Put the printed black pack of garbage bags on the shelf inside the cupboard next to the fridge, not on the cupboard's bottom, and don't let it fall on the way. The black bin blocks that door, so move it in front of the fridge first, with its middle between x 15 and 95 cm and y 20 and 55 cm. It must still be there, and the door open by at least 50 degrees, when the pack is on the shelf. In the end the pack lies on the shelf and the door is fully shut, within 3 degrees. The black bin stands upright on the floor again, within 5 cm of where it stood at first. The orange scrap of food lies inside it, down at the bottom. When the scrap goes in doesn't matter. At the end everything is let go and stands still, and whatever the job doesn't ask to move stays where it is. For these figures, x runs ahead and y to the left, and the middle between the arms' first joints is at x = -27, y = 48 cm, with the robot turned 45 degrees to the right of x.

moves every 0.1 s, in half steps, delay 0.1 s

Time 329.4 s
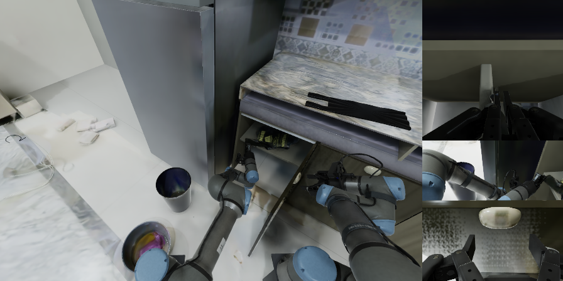C546 R600692361441565548564500577071 L558752485500500600500400500026

L500498500500500500527
L501494471500500500513
L500492442
L494478399498500500500
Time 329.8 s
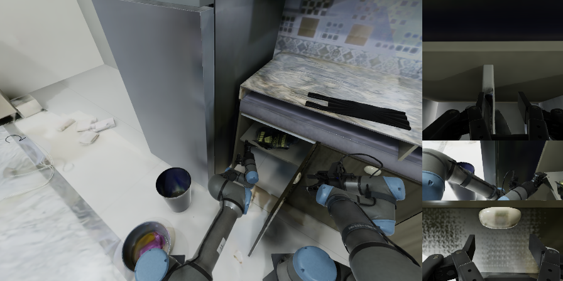C546 R600692361441565548564500577071 L558753480500501600501400501046

L489470377494502501500
L462462367483506504500
L443458374473512507500
L424454381467514508500
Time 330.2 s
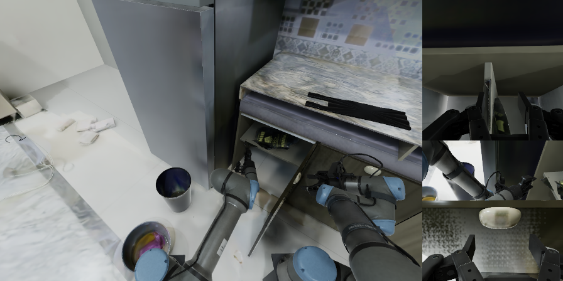C546 R600692361441565548564500577071 L550747454505514599505401514046

L423452385465514509500
L419454386465514510500
L419454386464514511500
L413460387464514511500
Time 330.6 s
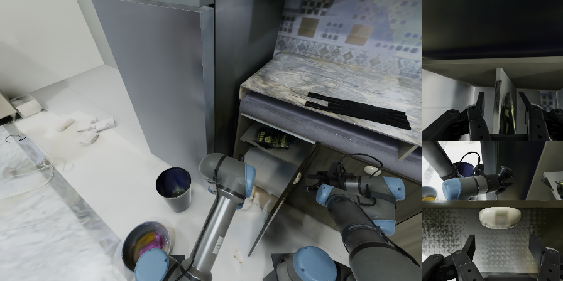C546 R600692361441565548564500577071 L537741435511534593513406533046

L408462391464514511500
L397472399465514510500
L389478406465514510500
L379488418467514510500
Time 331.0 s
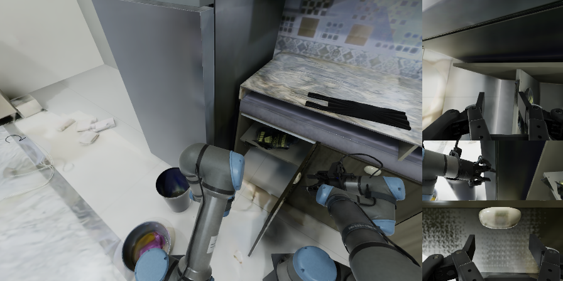C546 R600692361441565548564500577071 L518736416516556582523418552046

L371492426467514510500
L365504442469512510500
L361508452469512510500
L358518467473512509500
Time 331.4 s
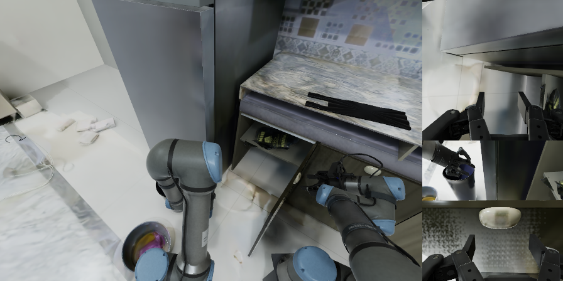C546 R600692361441565548564500577071 L490737403518574565534433567046

L358522473475510508500
L357528479477510508500
L357528479475510508500
L356528482475510508500
